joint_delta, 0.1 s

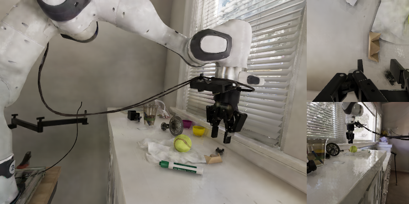R joints 4 28 -21 -84 10 110 -25, 674 -147 85, 0 0 -100, -13 99 0, 48. Camera 310 -578 246, 29 95 -13, 96 -28 9

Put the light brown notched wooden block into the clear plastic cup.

R505499502465501535501499
